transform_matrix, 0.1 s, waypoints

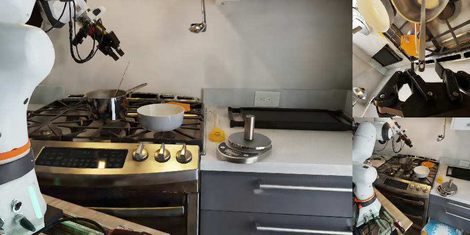R 731 260 287, 33 -54 -77, 38 83 -41, 54. Camera -318 -554 414, 85 43 -30, 45 -89 -1
matrix: -0.865 0.377 0.331 0.731 0.155 0.828 -0.538 0.260 -0.477 -0.415 -0.775 0.287; gripper: 0.054

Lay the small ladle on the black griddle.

matrix: -0.866 0.362 0.346 0.739 0.145 0.843 -0.517 0.247 -0.479 -0.398 -0.783 0.269; gripper: 0.055
